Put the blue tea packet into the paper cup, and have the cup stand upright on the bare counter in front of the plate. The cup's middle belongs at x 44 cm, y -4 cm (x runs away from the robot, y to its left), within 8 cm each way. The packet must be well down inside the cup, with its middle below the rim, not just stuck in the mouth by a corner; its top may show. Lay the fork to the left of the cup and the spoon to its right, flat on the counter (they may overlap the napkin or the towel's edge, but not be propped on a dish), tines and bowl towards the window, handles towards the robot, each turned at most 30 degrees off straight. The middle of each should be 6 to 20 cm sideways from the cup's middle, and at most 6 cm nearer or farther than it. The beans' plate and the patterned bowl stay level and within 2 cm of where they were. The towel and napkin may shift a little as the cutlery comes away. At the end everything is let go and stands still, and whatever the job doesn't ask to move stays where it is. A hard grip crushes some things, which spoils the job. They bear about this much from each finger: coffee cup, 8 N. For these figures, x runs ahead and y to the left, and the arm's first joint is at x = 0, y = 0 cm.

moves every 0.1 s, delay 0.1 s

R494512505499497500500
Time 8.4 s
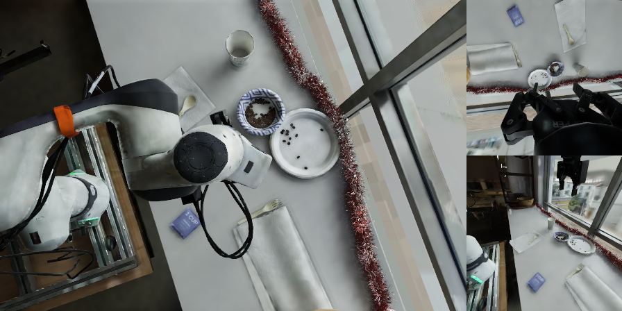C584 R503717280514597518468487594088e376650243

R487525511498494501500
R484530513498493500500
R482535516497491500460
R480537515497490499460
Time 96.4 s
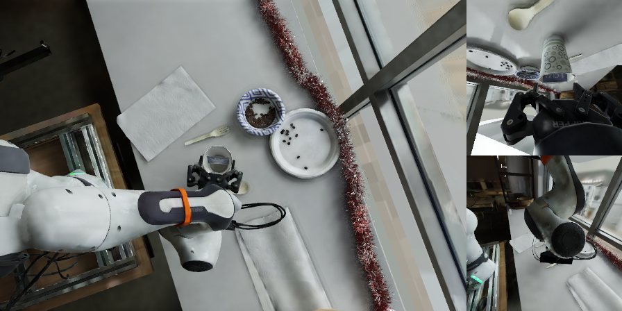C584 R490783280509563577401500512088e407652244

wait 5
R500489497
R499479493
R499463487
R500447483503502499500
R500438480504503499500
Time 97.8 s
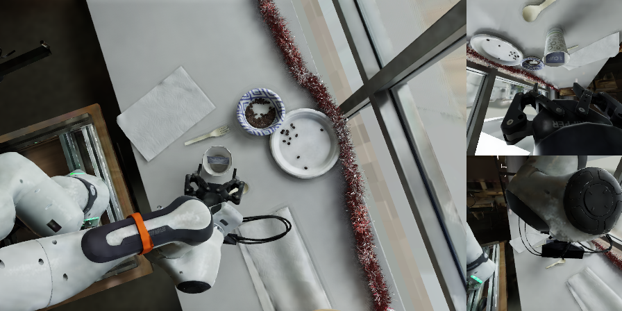C584 R492763272511563577401503512088e387654222

R490501501499500504500
R491504501498500505500
R493505499498500505500
R495503498498500504500
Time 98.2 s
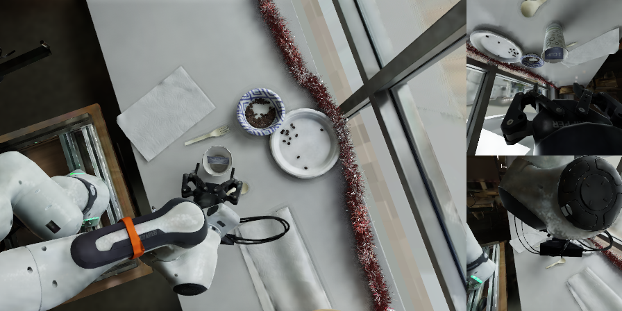C584 R490761273511562578401503512088e384655219

R497502497
R498501498
hold
hold
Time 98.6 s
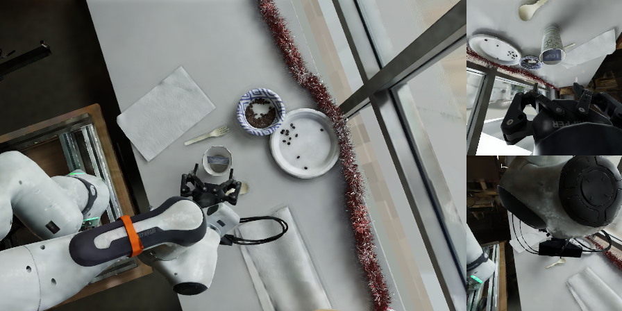C584 R489762272510563577401500513088e383655220

hold
hold
hold
hold
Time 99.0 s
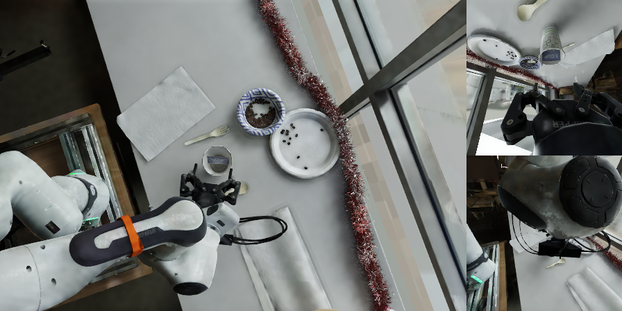C584 R489762272509563577401499513088e383655220

R502499499
R502499499
R502499499
R502499499
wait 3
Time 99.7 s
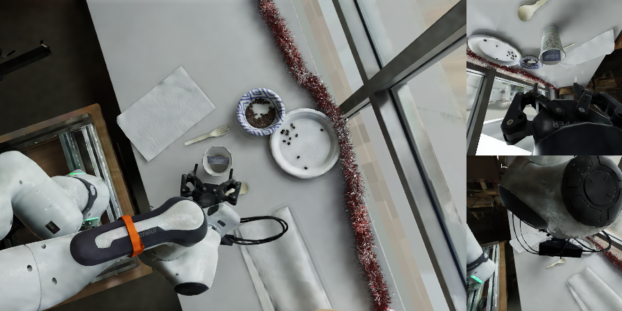C584 R489762272509564577401499512088e384655220

hold
hold
hold
hold
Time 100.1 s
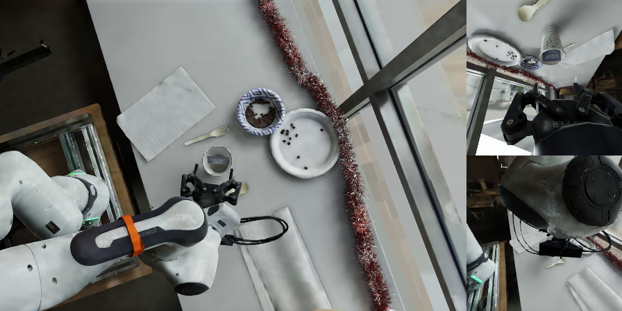C584 R489762272509564577401499512088e384654220

hold
hold
hold
hold
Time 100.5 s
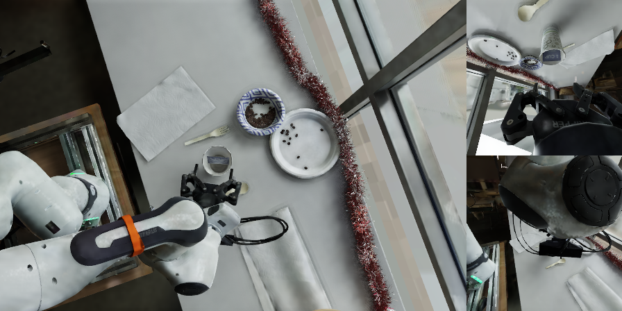C584 R489762272509564577401499512088e384654220

done
